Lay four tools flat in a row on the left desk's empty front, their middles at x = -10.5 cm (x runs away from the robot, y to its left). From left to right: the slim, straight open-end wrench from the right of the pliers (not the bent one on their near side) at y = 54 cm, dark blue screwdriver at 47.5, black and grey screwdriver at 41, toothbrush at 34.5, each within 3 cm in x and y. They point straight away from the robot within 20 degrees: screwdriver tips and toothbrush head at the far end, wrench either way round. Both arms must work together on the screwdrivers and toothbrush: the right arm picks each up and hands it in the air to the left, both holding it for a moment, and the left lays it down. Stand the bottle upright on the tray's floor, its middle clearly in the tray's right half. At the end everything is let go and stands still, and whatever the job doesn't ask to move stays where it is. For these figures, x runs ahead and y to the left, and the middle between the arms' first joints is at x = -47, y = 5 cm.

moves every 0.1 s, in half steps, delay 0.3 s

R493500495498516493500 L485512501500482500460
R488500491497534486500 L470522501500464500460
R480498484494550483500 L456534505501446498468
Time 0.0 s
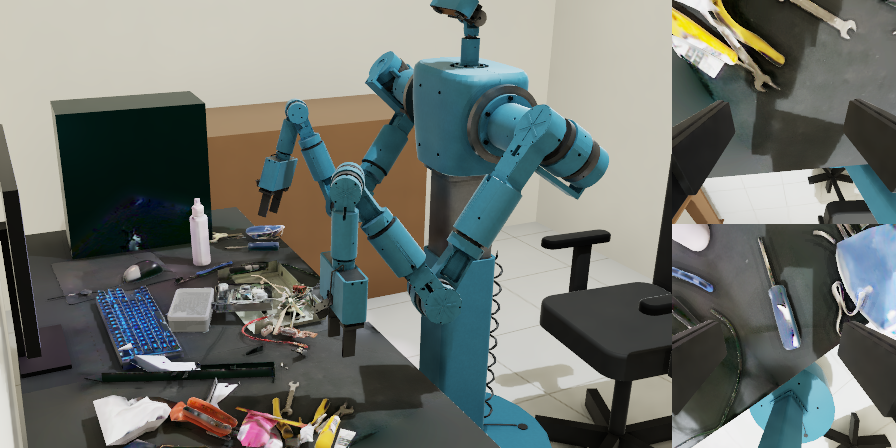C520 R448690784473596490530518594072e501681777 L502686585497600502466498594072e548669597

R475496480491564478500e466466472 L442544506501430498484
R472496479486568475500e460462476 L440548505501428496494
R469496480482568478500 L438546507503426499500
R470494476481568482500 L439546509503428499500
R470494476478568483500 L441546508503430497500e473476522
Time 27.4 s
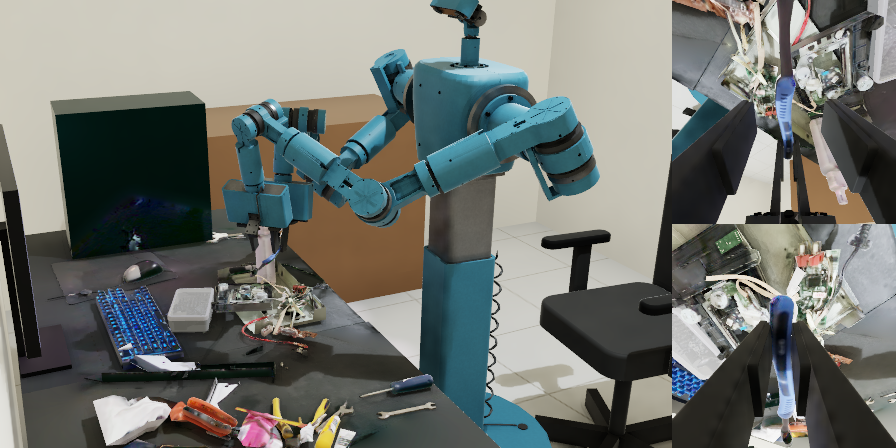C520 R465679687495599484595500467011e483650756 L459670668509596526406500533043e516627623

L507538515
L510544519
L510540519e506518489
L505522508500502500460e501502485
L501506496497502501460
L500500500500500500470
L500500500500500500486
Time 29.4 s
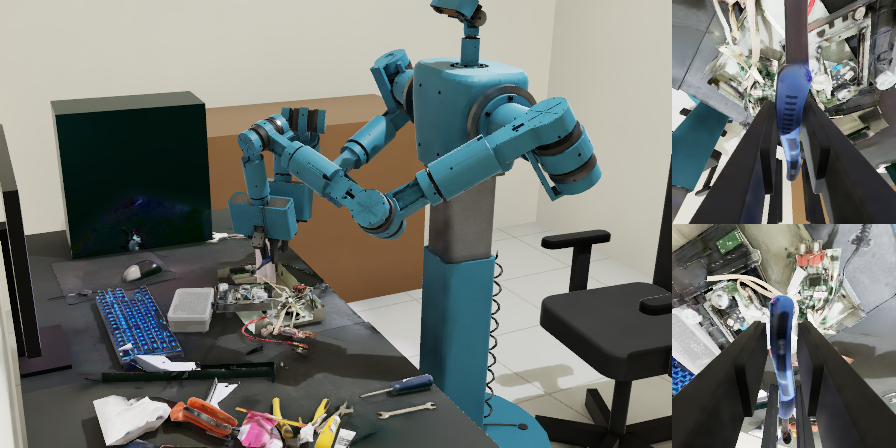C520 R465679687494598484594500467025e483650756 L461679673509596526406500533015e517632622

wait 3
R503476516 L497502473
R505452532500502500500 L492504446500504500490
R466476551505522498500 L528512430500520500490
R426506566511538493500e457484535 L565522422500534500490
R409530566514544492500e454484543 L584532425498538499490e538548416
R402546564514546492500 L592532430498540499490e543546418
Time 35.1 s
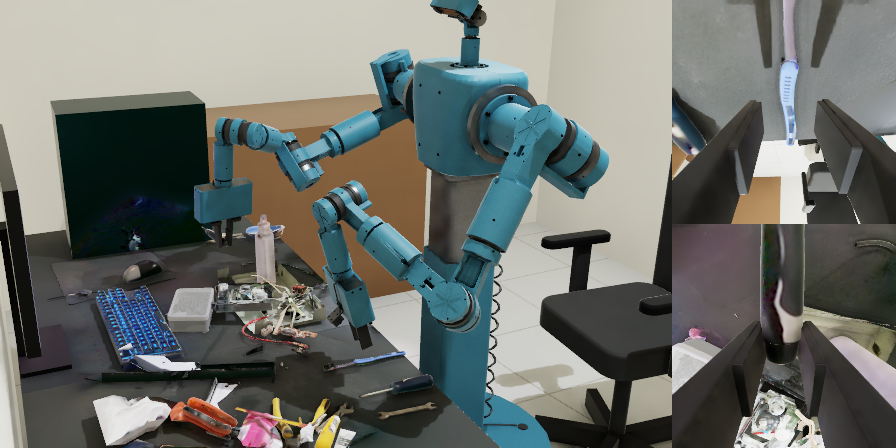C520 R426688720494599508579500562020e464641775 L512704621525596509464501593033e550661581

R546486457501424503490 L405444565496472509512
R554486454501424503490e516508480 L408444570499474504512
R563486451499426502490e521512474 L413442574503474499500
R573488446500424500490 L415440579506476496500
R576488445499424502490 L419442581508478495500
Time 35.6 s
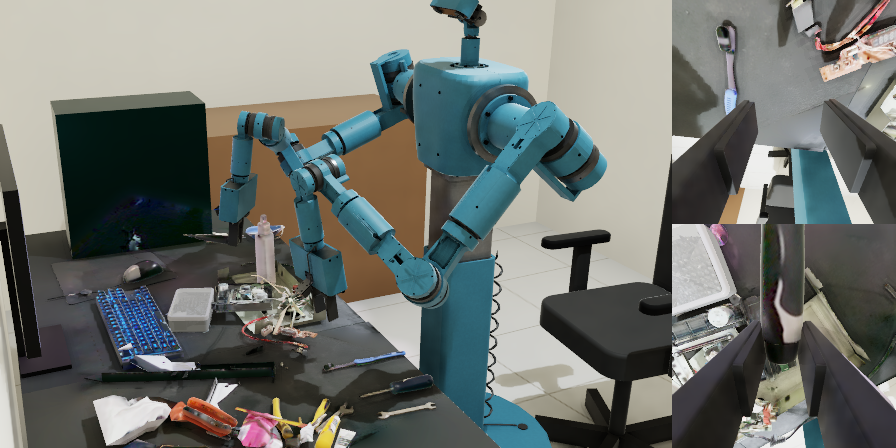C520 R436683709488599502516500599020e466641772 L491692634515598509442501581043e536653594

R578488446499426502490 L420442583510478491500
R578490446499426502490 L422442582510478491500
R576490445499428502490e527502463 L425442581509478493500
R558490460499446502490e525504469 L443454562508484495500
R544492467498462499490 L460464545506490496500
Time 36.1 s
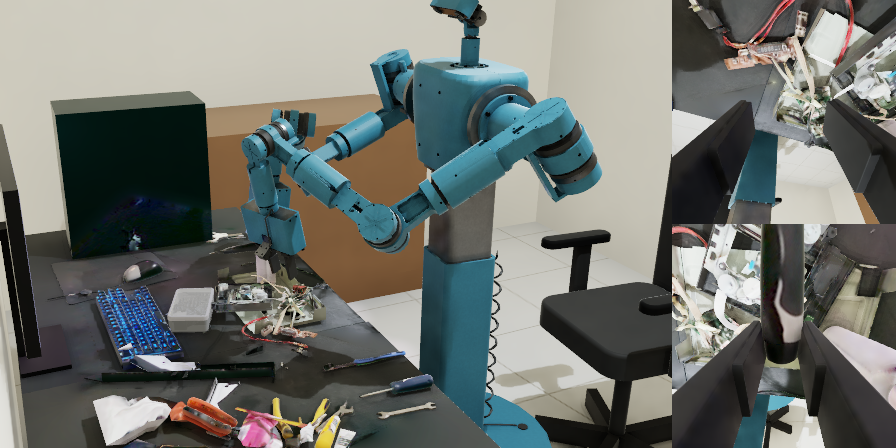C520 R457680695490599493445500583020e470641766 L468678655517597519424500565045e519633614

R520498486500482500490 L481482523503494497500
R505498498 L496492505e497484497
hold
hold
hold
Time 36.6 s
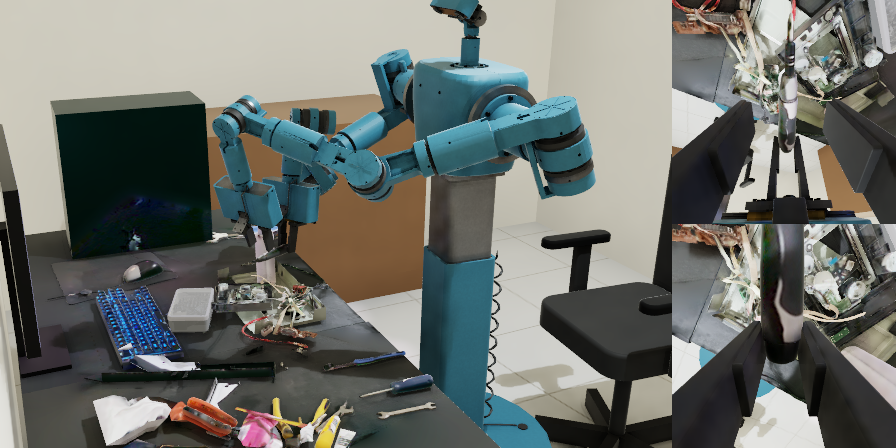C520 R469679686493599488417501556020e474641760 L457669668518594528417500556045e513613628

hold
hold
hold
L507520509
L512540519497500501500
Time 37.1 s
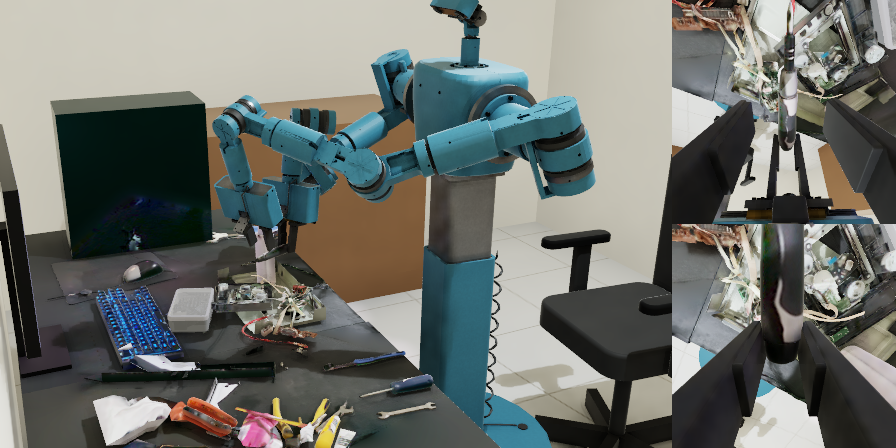C520 R469679686493599488417501556020e474641760 L457669668519594528417500556045e513613628

L515544523
L516540521
L508524512500500500460
L503506503500500500460e500500489
L500500500500500500467e498494489
L499500497500500500482
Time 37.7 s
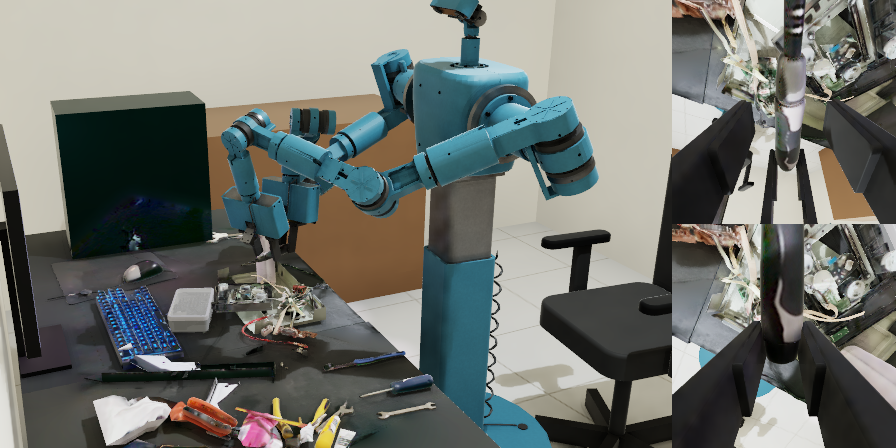C520 R469679686493599488417501556020e474641760 L460677673518595527417500556039e514622628

L500500500500500500483
L500500500500500500483
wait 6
R500500500500500500522
R500500500500500500522
R500500500500500500515
hold
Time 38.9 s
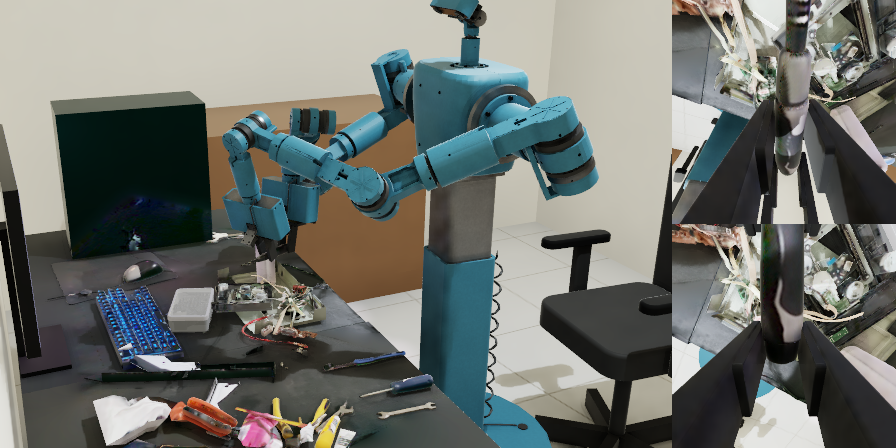C520 R469678686493599488417500556023e474641760 L460678673518595527417500556018e514622627

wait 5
R506478513 L491500473
R514456526 L481500448500502500490
R510440553 L521510431500512500490
R505432577 L564520419501522498490
R494452566 L581530419503526499490
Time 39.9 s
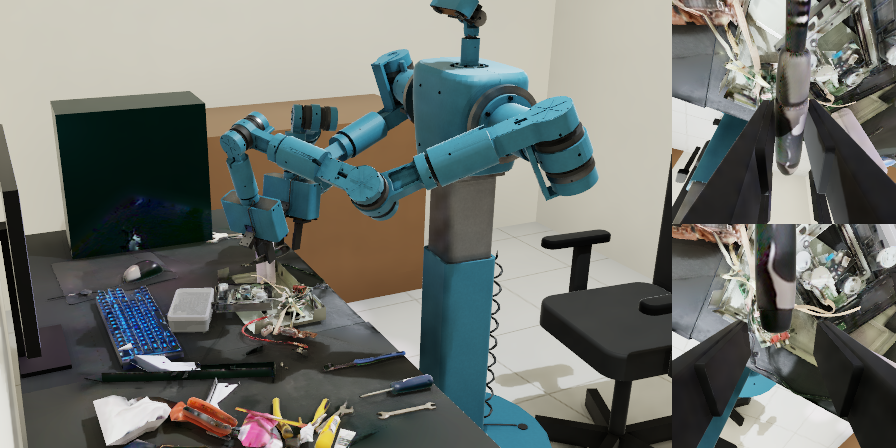C520 R470675689492599489417500556040e473640760 L459678669518595527418500557018e515622624

R491472548e494510515 L591534423501524498490
R495486524e503512503 L594536424501524498490
R501496503 L594534426503526499490
L591536423501524496490
L589538422501522496490
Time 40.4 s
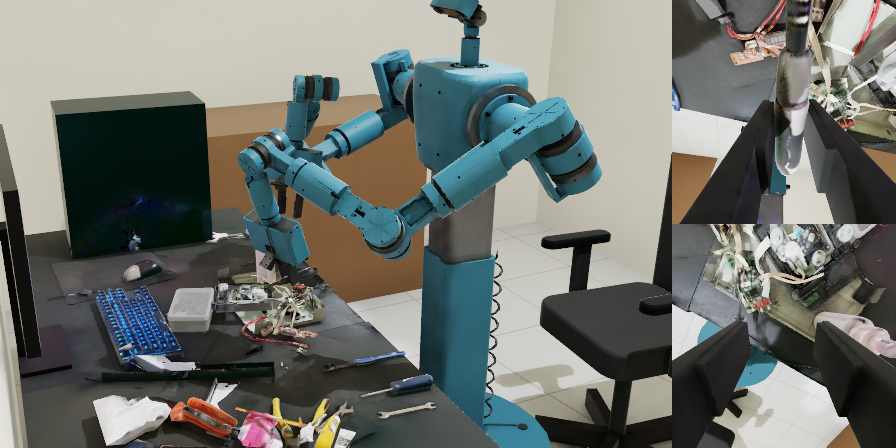C520 R470662704492599489418500557040e469639765 L477683649524594523431500572018e523637604

L588538420501522498490
L587538417501520496490
L585540416501520496490
L583542416499518497490
L575550425499516497490
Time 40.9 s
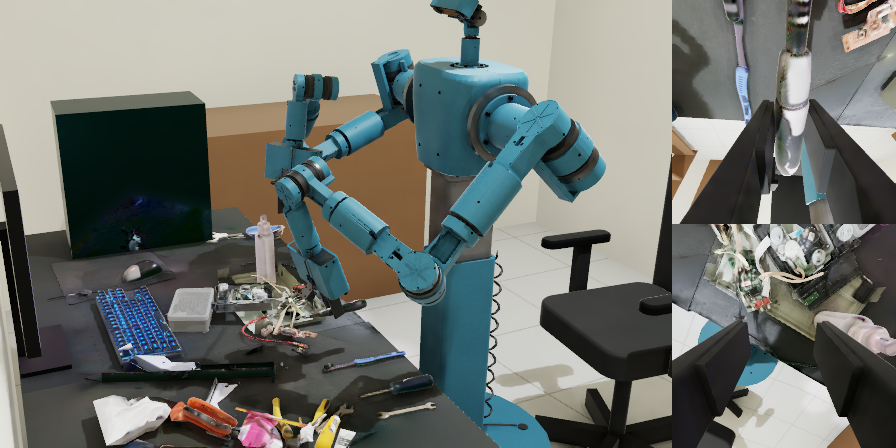C520 R470662704492599488418500557040e469640765 L501693628531593519450500586018e539651585

L565560435501514496490
L541564460501506496490e551534485
L520564482499502497490e533534504
L508548496
L503530499
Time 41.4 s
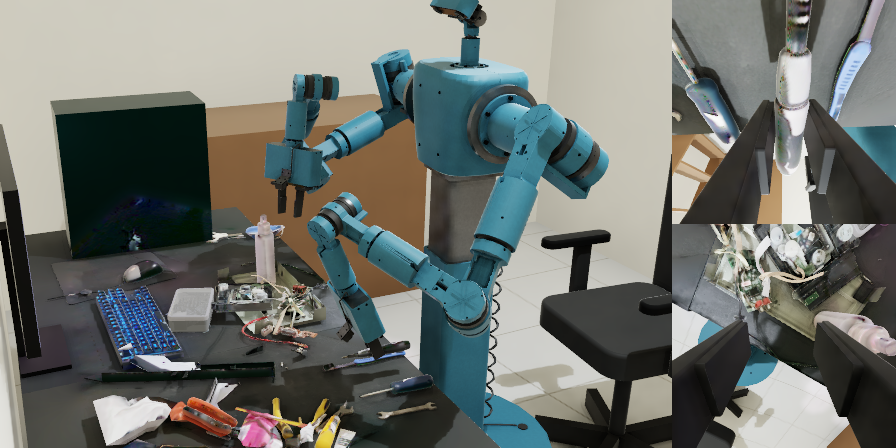C520 R470662704492599488418500557040e469640765 L521706608536592513464500593018e557658570

L500514500
hold
hold
hold
L500500500500500500520
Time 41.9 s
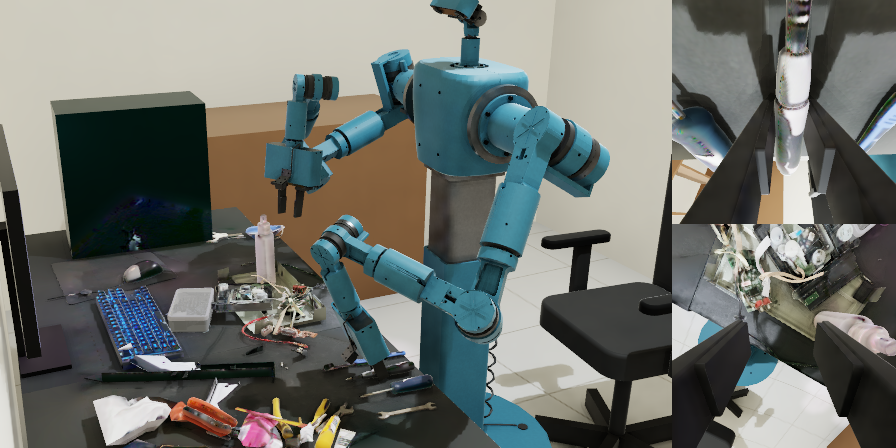C520 R470662704492599488418500557040e469640765 L522715607537592513465501594018e562663571

L502500501500500500520
L500500500500500500513
hold
hold
hold
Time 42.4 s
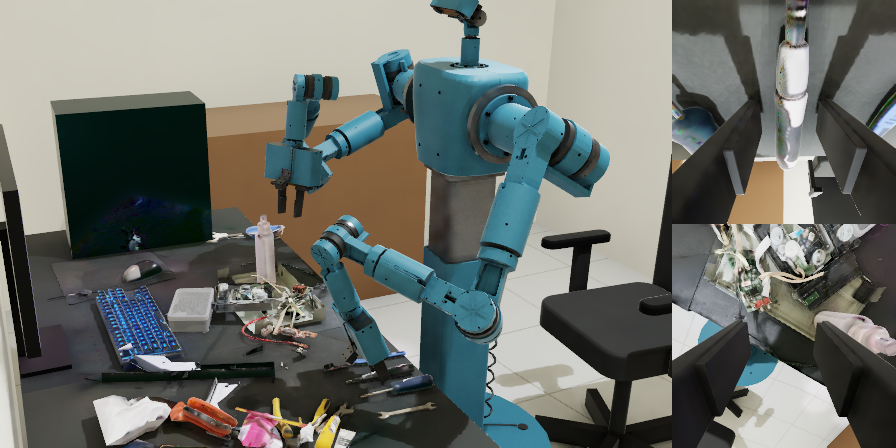C520 R470662704492599488418500557040e469640765 L522715607537592513465501594036e561662571

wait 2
L493476497
L483454494
L469430491
L462412488
L467428490
L475448493
L489474496
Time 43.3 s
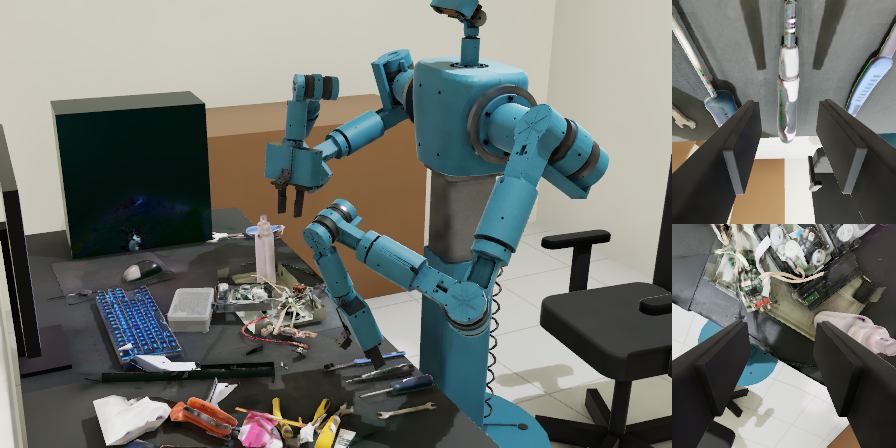C520 R470662704492599488418500557040e469640765 L518704605537592513466501594036e557657570

L496492499
hold
hold
hold
hold
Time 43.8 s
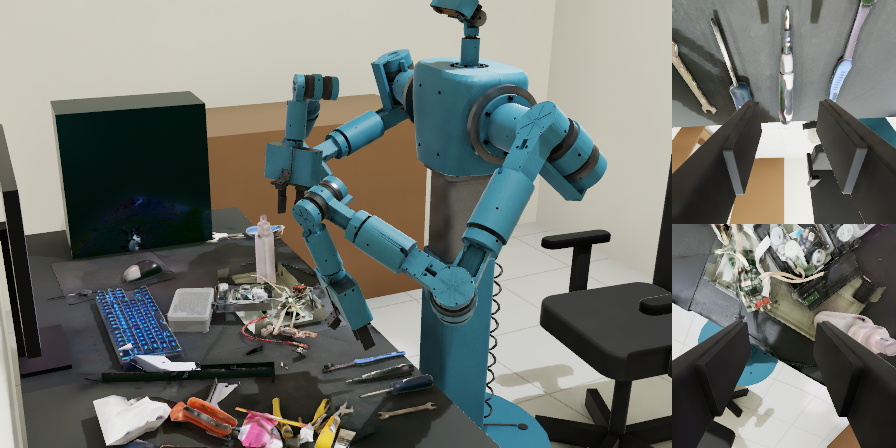C520 R470662704492599488418500557040e469640765 L514695604537592513465501594036e551651570

hold
hold
hold
hold
hold
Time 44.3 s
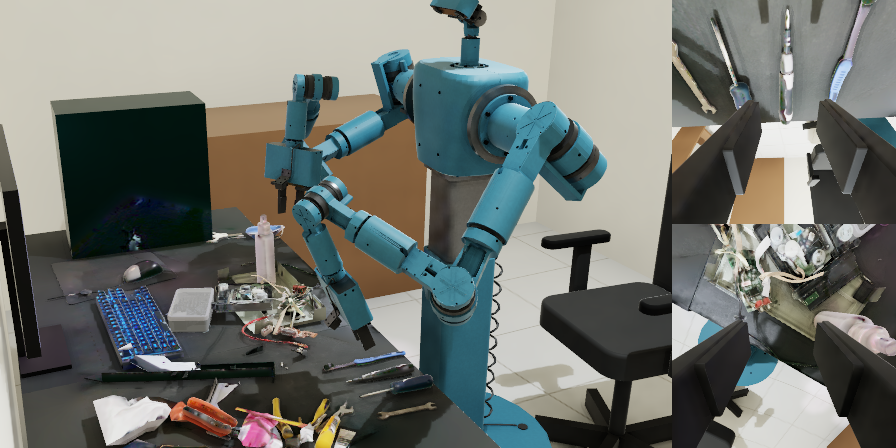C520 R470662704492599488418500557040e469640765 L514695604537592513465501594036e551651570

hold
hold
hold
hold
hold
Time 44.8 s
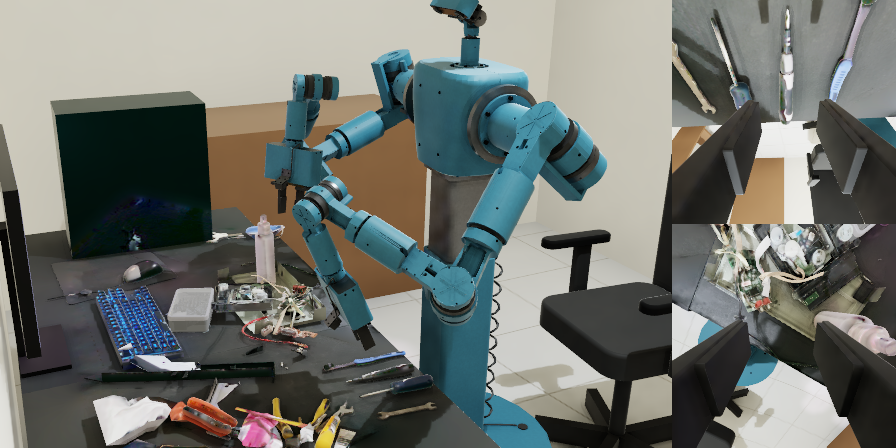C520 R470662704492599488418500557040e469640765 L514695604537592513465501594036e551651570

done
